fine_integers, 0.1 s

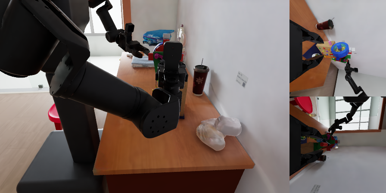R 430 -168 323, 17 99 -1, 99 -17 1, 46. L 346 204 249, 59 -78 -21, -80 -61 0, 48. Camera 307 -780 552, 3 86 -51, 100 -4 -1
42981,-16772,32332,-13312,-11397,-13376,4561,34567,20434,24933,18665,-9285,15143,4848

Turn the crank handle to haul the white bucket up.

43362,-14631,32208,-13350,-11402,-13346,4472,34567,20434,24933,18678,-9287,15152,4952
